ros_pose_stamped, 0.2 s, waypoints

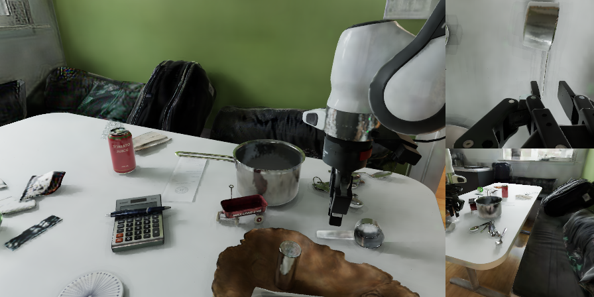R 456 109 59, -2 2 -100, -55 83 3, 28. Camera 229 581 424, 70 -58 -42, -64 -77 -1
pose: {position: {x: 0.4561, y: 0.1093, z: 0.0590}, orientation: {x: 0.287, y: -0.958, z: -0.014, w: 0.007}}
gripper: {position: 0.0282}

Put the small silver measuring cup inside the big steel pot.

pose: {position: {x: 0.4406, y: 0.1020, z: 0.0503}, orientation: {x: 0.277, y: -0.961, z: -0.001, w: 0.000}}
gripper: {position: 0.0276}
